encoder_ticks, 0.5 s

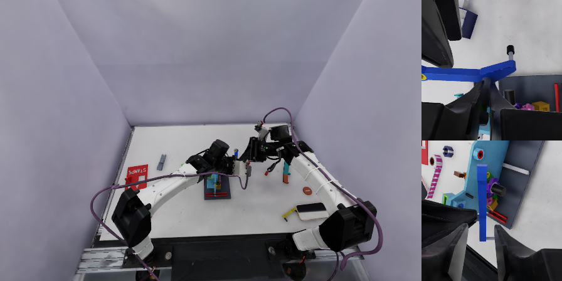R joints 12 88 79 -41 -32 21, 341 -126 234, 42 65 -64, 23 -75 -62, 32. L joints -47 102 85 -25 21 53, 318 -76 200, 23 -75 -62, -88 12 -47, 10. Camera -55 41 878, 62 -2 -79, -4 -100 0
2188,3046,2942,1583,1680,2285,32,1515,3207,3017,1767,2287,2656,10

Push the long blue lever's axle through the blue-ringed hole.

2101,2895,2902,1549,1795,2197,32,1534,3174,2988,1815,2346,2607,0
